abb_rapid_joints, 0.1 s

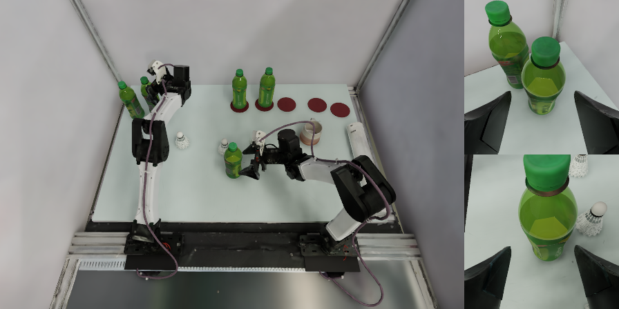R joints 29 93 38 31 -50 -16, 277 -11 112, 15 95 -27, 98 -17 -4, 86. L joints -9 142 122 -16 -69 -36, 603 365 151, 43 88 -21, 90 -43 4, 85. Camera -178 4 939, 51 3 -86, 1 -100 -2
T_ROB_R: MoveAbsJ [28.8,92.7,38.3,30.5,-49.7,-15.8], vmax, fine, tool0;
T_ROB_R: g_MoveTo 85.6;
T_ROB_L: MoveAbsJ [-8.5,141.7,122.4,-16.4,-68.9,-35.9], vmax, fine, tool0;
T_ROB_L: g_MoveTo 85.4;

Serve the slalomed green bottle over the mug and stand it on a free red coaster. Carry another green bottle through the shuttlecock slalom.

T_ROB_R: MoveAbsJ [31.4,96.3,41.4,37.5,-45.8,-13.0], vmax, fine, tool0;
T_ROB_L: MoveAbsJ [-6.3,145.3,123.0,-9.8,-65.0,-29.8], vmax, fine, tool0;
T_ROB_L: g_MoveTo 85.5;
